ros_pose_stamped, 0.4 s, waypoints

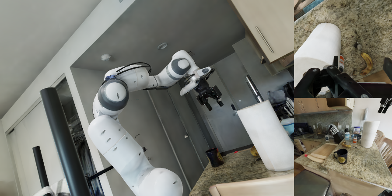R 480 48 340, 19 -1 -98, 2 100 0, 74. Camera -198 -590 347, 45 87 20, 85 -35 -39
pose: {position: {x: 0.4799, y: 0.0479, z: 0.3400}, orientation: {x: 0.010, y: 0.995, z: -0.002, w: 0.097}}
gripper: {position: 0.0743}

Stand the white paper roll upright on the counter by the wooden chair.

pose: {position: {x: 0.5661, y: -0.0014, z: 0.3553}, orientation: {x: 0.000, y: 0.995, z: 0.001, w: 0.101}}
